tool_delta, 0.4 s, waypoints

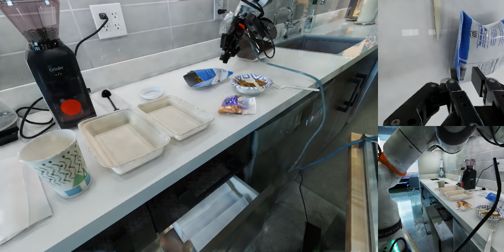R 141 228 854, -47 79 -40, -60 -62 -51, 22. Camera 303, -4 56 83, 100 8 0

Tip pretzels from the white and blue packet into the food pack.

R502500552501500500501
